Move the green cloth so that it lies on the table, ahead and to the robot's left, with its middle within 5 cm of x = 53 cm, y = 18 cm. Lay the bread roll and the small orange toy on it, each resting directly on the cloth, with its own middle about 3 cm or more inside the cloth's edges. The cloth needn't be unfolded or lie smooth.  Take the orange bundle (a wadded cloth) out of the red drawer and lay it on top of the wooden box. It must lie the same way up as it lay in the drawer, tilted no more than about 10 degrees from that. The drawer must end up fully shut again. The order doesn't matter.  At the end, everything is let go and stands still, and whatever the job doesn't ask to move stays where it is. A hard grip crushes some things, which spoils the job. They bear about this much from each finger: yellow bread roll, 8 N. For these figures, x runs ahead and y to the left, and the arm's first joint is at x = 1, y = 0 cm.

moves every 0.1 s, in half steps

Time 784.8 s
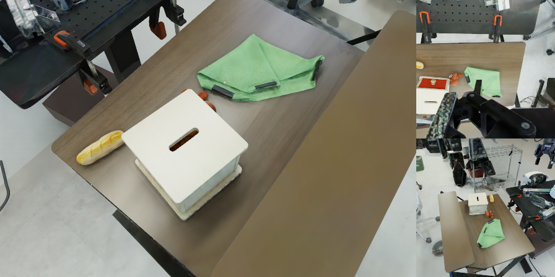C562 R469529403524597504555483582089e354458470

R515518496500500502460
R532538493499498504460
R551558488499498504460
R565576486499496506470
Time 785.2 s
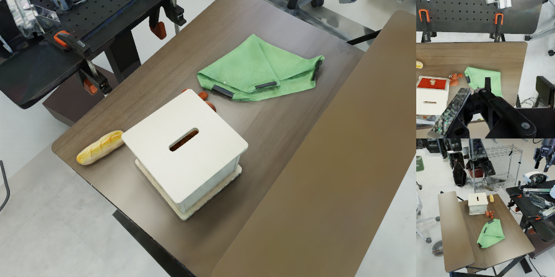C562 R472533402522597504555484582062e358455467

R569580487499496506479
R573584487499496506488
R575582488
R575578486499498504500
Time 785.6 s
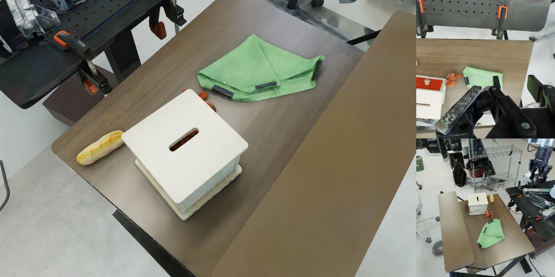C562 R480546400519598503554487583045e370447459

R577574486501498504500
R579574484501498506500
R581572485
R583576485501498506500
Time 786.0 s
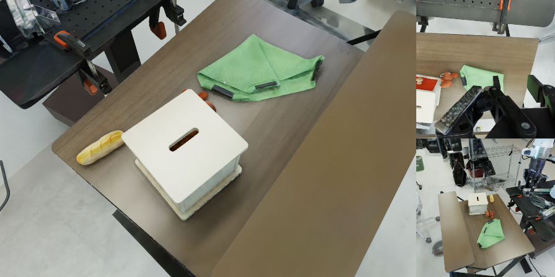C562 R488555398516599503553489584045e382443451

R583578485
R581578485499498506500
R582578483
R580578480497498506500
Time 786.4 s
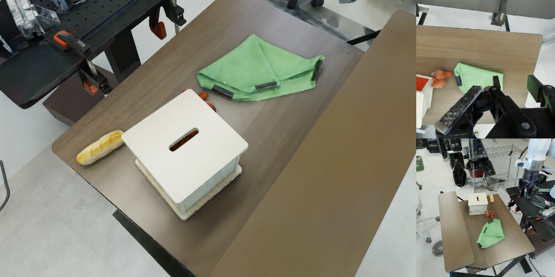C562 R498567396513599503551490585045e400441441

R578578480497498506500
R578578480497498506500
R578580478497498506500
R578578478497498506500
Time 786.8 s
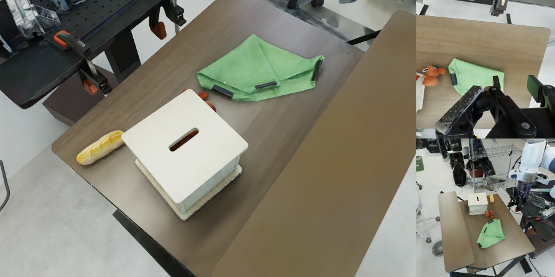C562 R507578394510600503550493586045e415444432

R580580478497498506500
R580580480497498506500
R580580480
R580580480497500506500
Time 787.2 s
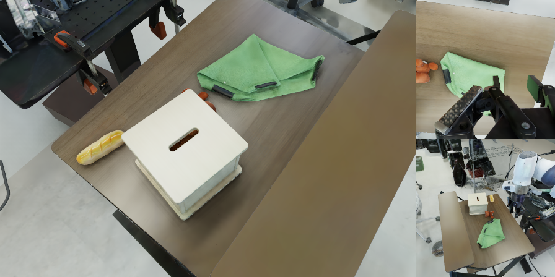C562 R517589392506600503549495587045e429450425

R580580478497500506500
R579580476495498505500
R577580476495498505500
R571576475495498505500
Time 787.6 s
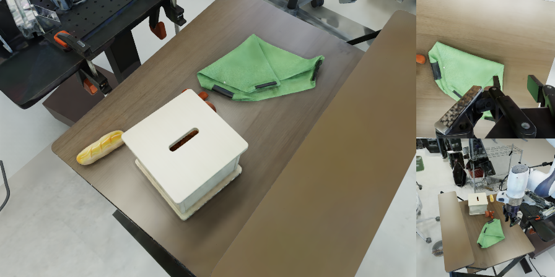C562 R526600391503600502548496588045e440458419

R565566476495500503500
R554556476495500503500
R540538480
R531528483
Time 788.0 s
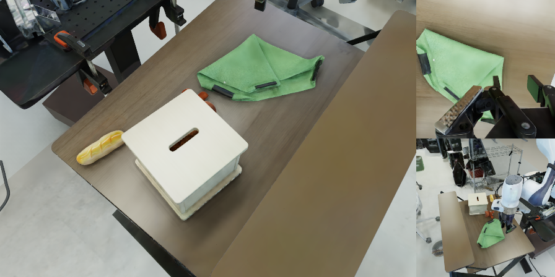C562 R533609389502600502547497588045e449466416

R525522486495500503500
R522518487495500503500
R518518487495500505500
R516516488495500505500
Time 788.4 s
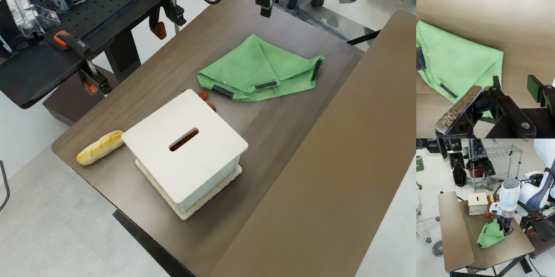C562 R537612388502600502547497588045e451469415

R514516488495500505500
R512514490497500506500
R510514489497500506500
R506508491497500506500
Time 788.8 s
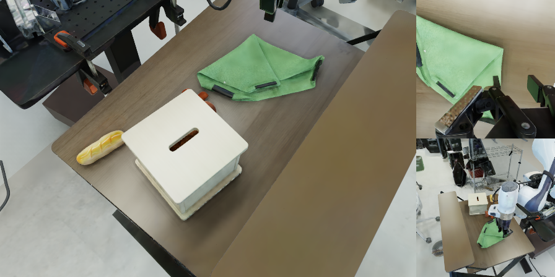C562 R539614387502600502547498589045e454472415

R501504492497500506500
R499500494495500505500
R497498493495500505500
R497498493
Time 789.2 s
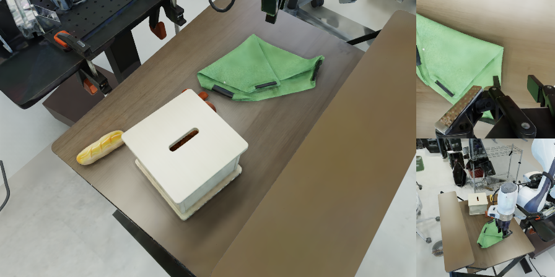C562 R539615387501600501546498589045e454473414

R495498493
R497498495
R497498495
hold
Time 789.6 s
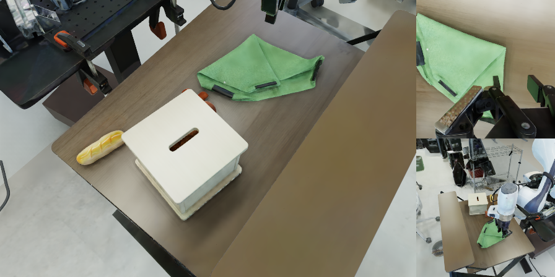C562 R539614386499600500546501589045e455473415

hold
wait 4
R502520498500504498500
R505538493500506498500
R507560493
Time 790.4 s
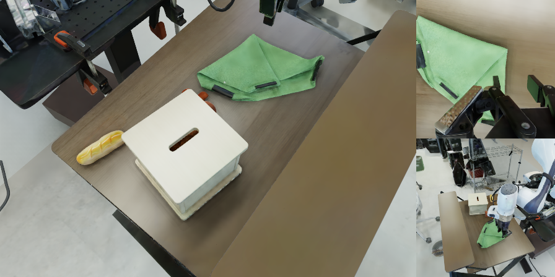C562 R538616386498600500548501588045e455474415

R509570493
R513570494
R515550496
R517540495
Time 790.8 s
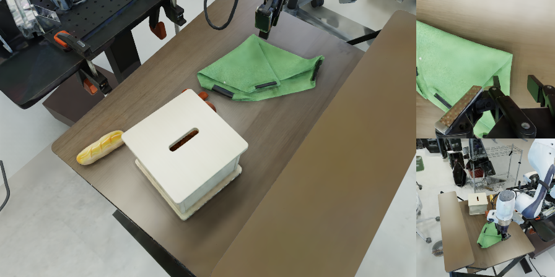C562 R537625386497600500549501587045e459479413

R517532495
R515528496
R515526496
R513526496
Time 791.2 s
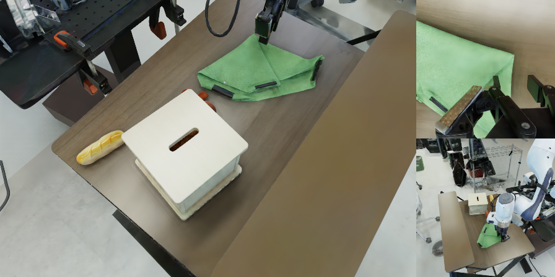C562 R538629386497600500549501587045e460482413

R513524496
R513524496
R513526496
R512520498
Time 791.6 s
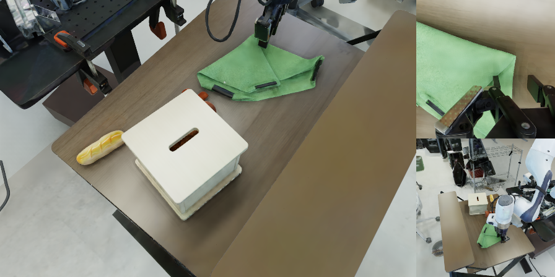C562 R538631386497600500549501587045e461484412

R511514498
R511508498
R511506496
R511504496
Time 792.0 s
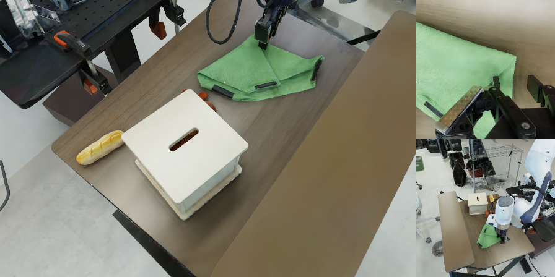C562 R538632386497600500549501587045e462485412

R511504496499500496460
R507504497499500496460
R504504499500500498460
R502502500500500498468
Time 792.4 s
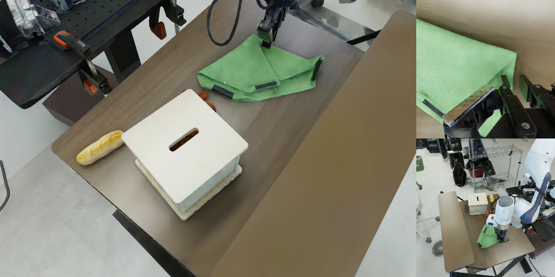C562 R539633385500600500549500587018e462485412

R500500500500500500477
R500500500500500500487
R500498500500500500491
R500498500500500500491
R500498500500500500491
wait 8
R493492519
R486484536
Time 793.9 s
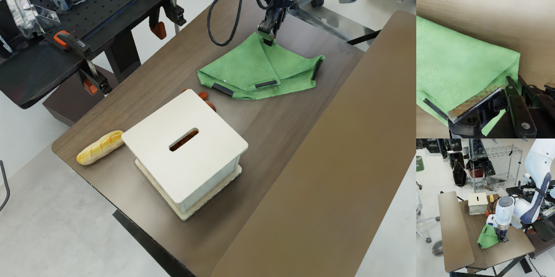C562 R540633386500600500549500587009e462485413

R476482559
R463482577
R454482588
R450482585
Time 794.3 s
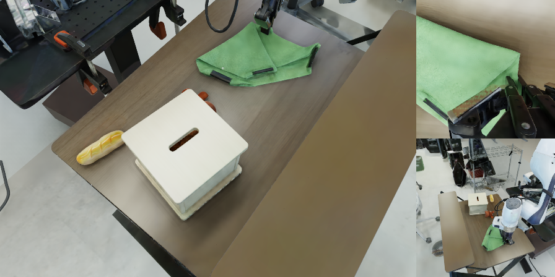C562 R538633396500600500548500588009e462483417

R455482564
R457484552
R461486542
R463488539
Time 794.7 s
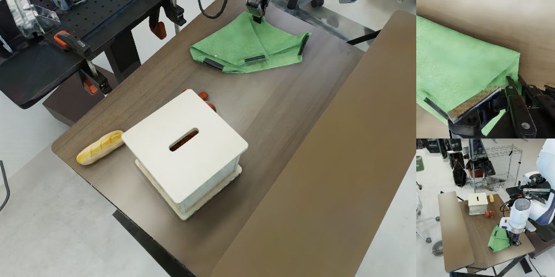C562 R534633404500600500548500588009e462480421

R468488535
R474488526
R476490521
R479492517
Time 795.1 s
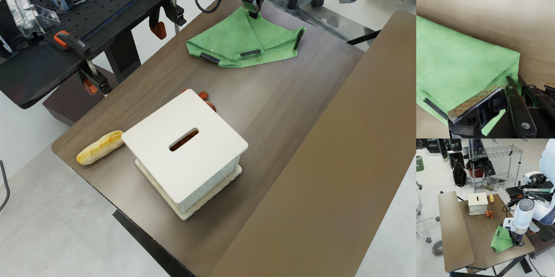C562 R532633408500600500548500588009e462479423

R479494519
R478496521
R480496521
R481496519
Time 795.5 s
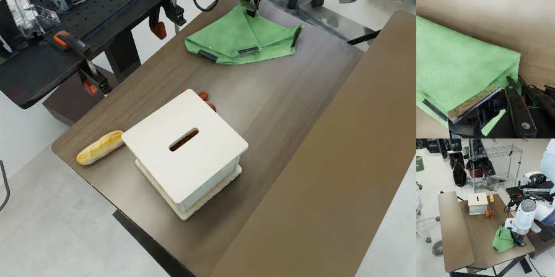C562 R532634410500600500548500587009e462478424

R484494514
R482492509
R483492507502502500536
R483492507502502500536
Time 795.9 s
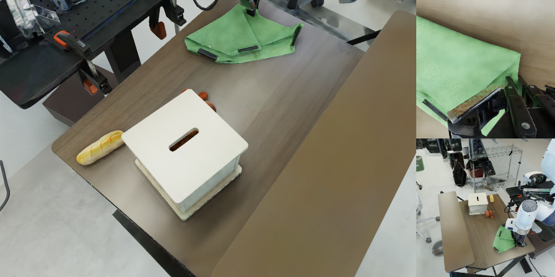C562 R531634411500600499549500587015e462478424

R483492507502500500534
R485494506502500500525
R487492506500500500516
R493492505500500500507
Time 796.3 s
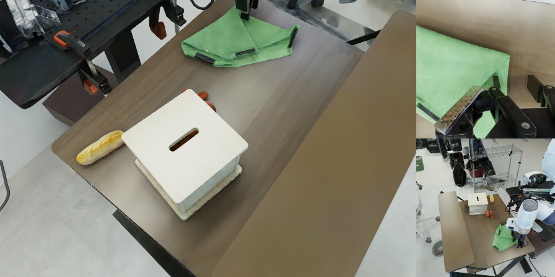C562 R530634411500600500549500587045e462478424

R498492502
R502496502
R502498500
hold
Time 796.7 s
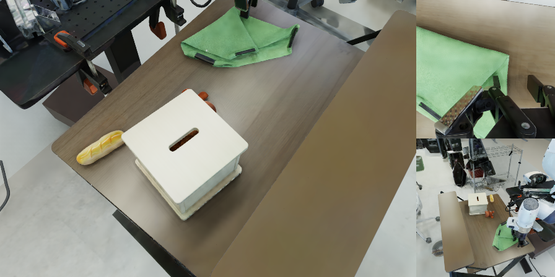C562 R529632411500600500549500587045e461477424

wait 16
R500478498
R497454495
R486434486500508500507
R470420475502516502507
R446424461502532502507
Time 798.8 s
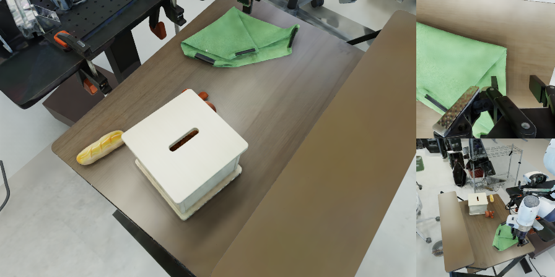C562 R530627410501600499552500585051e458473424

R425434448502544502500
R411448439502552502500
R405460438504554503500
R405466438504554503500
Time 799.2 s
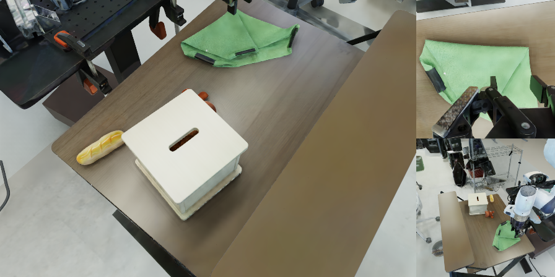C562 R522622402500600499569501573052e453467424

R409468439502556500500
R411468437502556498500
R415466438501556496500
R417466438501556496500
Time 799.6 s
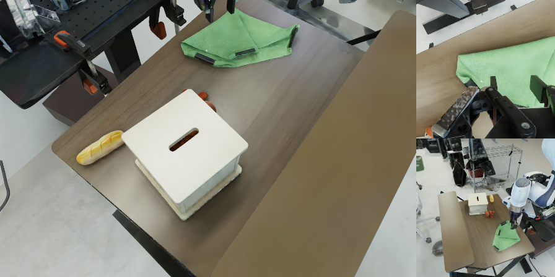C562 R509619391498600499587502549052e448463422

R417466438501556496500
R417466438501556496500
R417468438501556496500
R419468438501556496500
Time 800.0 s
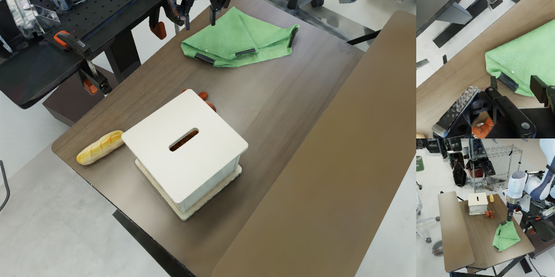C562 R498617381497600500597503523052e443460420

R419468438501556494500
R421468439501556494500
R421468439499556494500
R423470439499556496500
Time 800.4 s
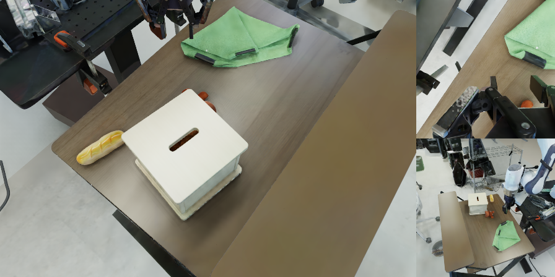C562 R487615370498600500600502496052e439458418

R424470441499556496500
R428472444501556496500
R432474445501556494500
R436478445501556494500
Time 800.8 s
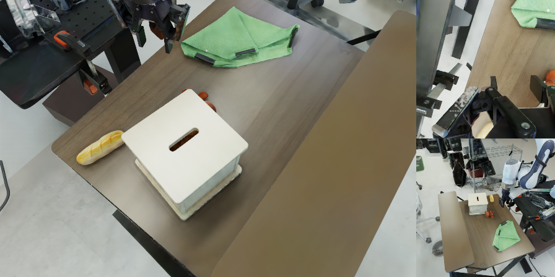C562 R477613361498600499595502469052e436456416

R438480445503556496500
R442482446503554496500
R444484446503552496500
R447488439505542497500
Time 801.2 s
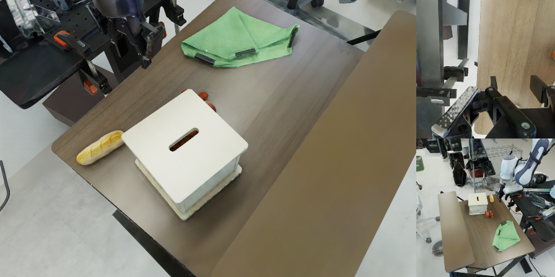C562 R468612352498600498584500446052e434456414

R448492431505532497500
R453494428505524497500
R458504418505522497500
R461514415504520499500
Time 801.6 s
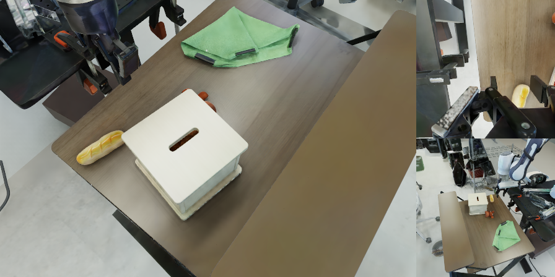C562 R461610342499600498575499434052e432457410

R464522409504520499500
R475520429504514499500
R477526427504514499500
R481528430504516499500
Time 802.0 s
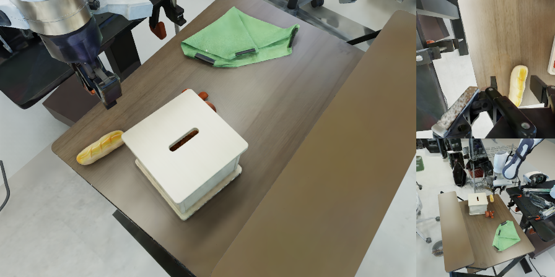C562 R456612332499600498569500428052e433460405

R483530430504516499500
R484530437505516497500
R488524449505512497500
R494526463505508497500
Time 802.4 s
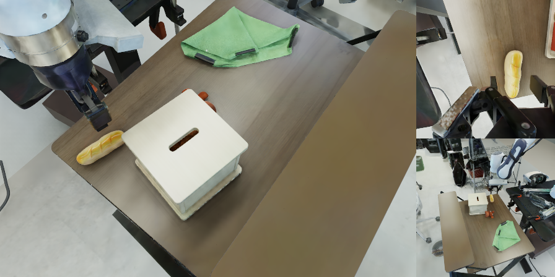C562 R453616323498600498563500423052e435465399

R498526473505504497500
R503526482
R504526486505500497500
R502524486505500495500
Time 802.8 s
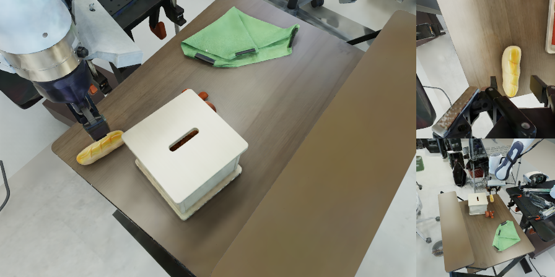C562 R452619320498600499562500421052e437469397

R502522486505500495500
R500522486503500494500
R502520486503498494500
R504514490503498494500
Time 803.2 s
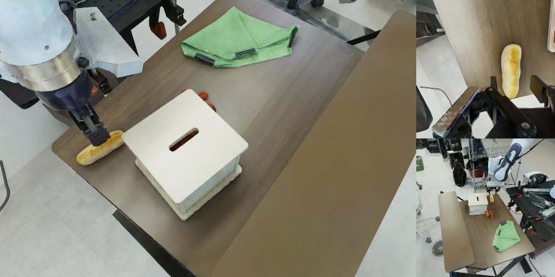C562 R452622319498600499561501421052e437471395

R504510490503498494500
R505506493503498494500
R505504495503498494500
R505502497503498494500
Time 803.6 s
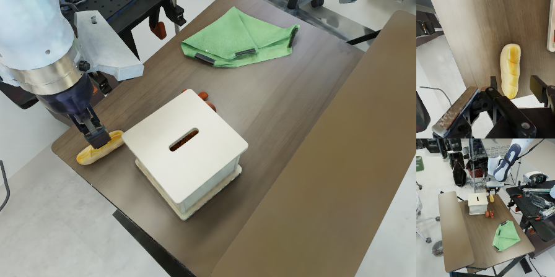C562 R452623318498600499561501421052e438471394

R505502497503498494500
R503502496
hold
hold
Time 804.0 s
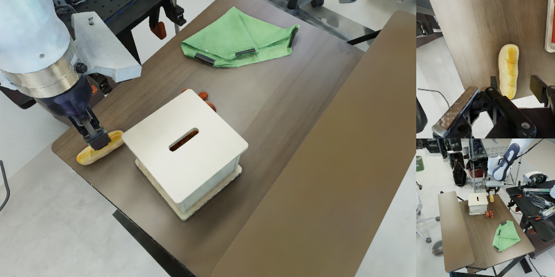C562 R452623318500600500561500421052e437472393

hold
hold
hold
hold
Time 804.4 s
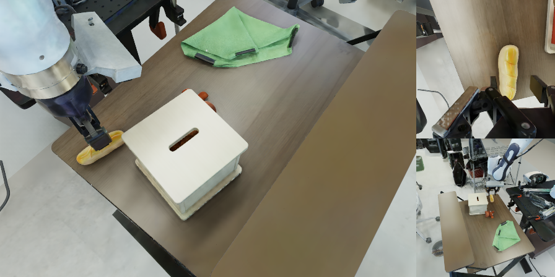C562 R453623318500600501562500421052e437472393

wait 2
R500520500
R500542498
R500556498
R501564492
R500560488
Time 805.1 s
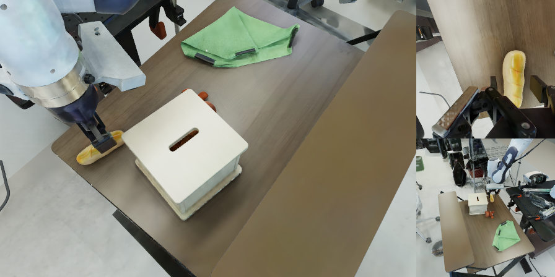C562 R453630320500600503561503421052e438476390

R501554484494502501500
R501536484494500501500
R501520484494500499500
R500508486494500499474
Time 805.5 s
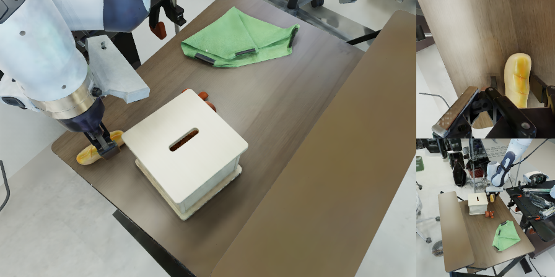C562 R453635319499600503561503421052e440480388

R500502486492500499474
R500500488492500499477
R500500490494500499487
R497500493
